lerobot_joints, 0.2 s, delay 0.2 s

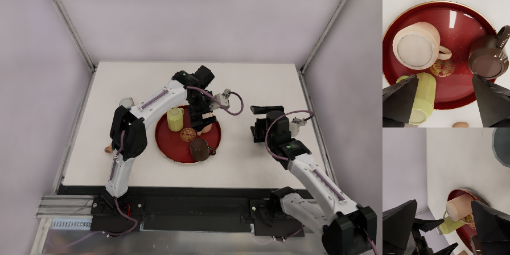R joints 20 52 35 -16 19 93, 308 -219 182, 86 -3 -51, -51 -13 -85, 87. L joints -41 121 114 -65 17 40, 324 -6 134, 0 -39 -92, -99 -10 4, 86. Camera -181 16 939, 50 1 -86, 2 -100 0
{"right_j1.pos": 19.7, "right_j2.pos": 52.4, "right_j3.pos": 35.1, "right_j4.pos": -15.6, "right_j5.pos": 19.1, "right_j6.pos": 92.7, "right_grip.pos": 100, "left_j1.pos": -41.1, "left_j2.pos": 121.2, "left_j3.pos": 113.8, "left_j4.pos": -64.6, "left_j5.pos": 16.8, "left_j6.pos": 40.1, "left_grip.pos": 99}

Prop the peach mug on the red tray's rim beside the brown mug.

{"right_j1.pos": 19.7, "right_j2.pos": 52.4, "right_j3.pos": 35.1, "right_j4.pos": -15.6, "right_j5.pos": 19.1, "right_j6.pos": 92.7, "right_grip.pos": 100, "left_j1.pos": -39.6, "left_j2.pos": 119.3, "left_j3.pos": 109.9, "left_j4.pos": -53.4, "left_j5.pos": 13.4, "left_j6.pos": 29.5, "left_grip.pos": 100}
